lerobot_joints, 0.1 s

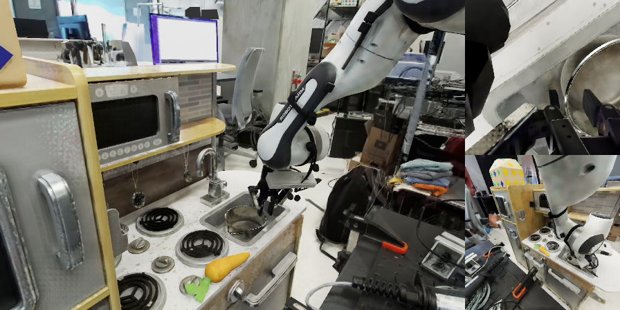R joints -27 68 6 -85 -5 159 12, 643 -243 75, 12 1 -99, 53 85 8, 28. Camera 248 400 552, 59 -71 -37, -76 -65 4
{"j1.pos": -26.7, "j2.pos": 67.5, "j3.pos": 5.5, "j4.pos": -85.4, "j5.pos": -4.6, "j6.pos": 159.2, "j7.pos": 11.7, "grip.pos": 33}

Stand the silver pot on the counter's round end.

{"j1.pos": -26.3, "j2.pos": 69.6, "j3.pos": 5.2, "j4.pos": -83.2, "j5.pos": -4.9, "j6.pos": 159.4, "j7.pos": 11.6, "grip.pos": 34}
